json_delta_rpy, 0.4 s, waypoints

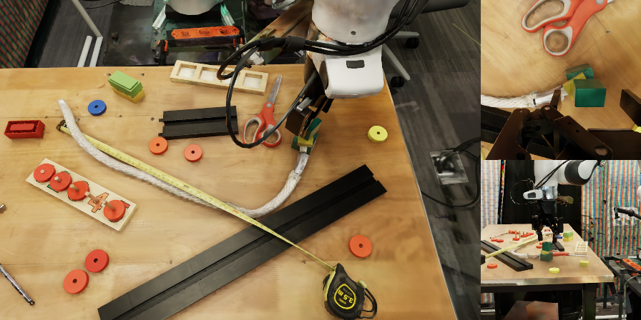R 574 259 80, -2 -1 -100, -72 69 1, 66. Camera 892 125 541, -46 1 -89, 3 100 -1

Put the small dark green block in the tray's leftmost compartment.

{"arm": {"position": {"x": 2.0, "y": 2.1, "z": -10.3}, "rotation": {"roll": 0.4, "pitch": -1.3, "yaw": -0.2}}}
